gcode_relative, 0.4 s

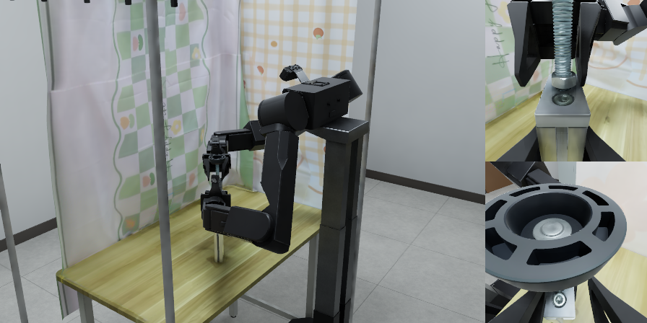R 285 182 321, -51 76 -39, 83 56 0, 43. L 272 186 266, 55 -83 0, -83 -55 0, 30. Camera -742 1464 979, 54 -77 -34, -82 -58 0

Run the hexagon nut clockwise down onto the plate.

T1 G91 G1 X-10.0 Y-0.3 Z4.4 A0.8 B-0.7 C5.8 S43.6
T2 G91 G1 X0.0 Y0.0 Z0.0 A0.0 B0.0 C0.0 S0.0
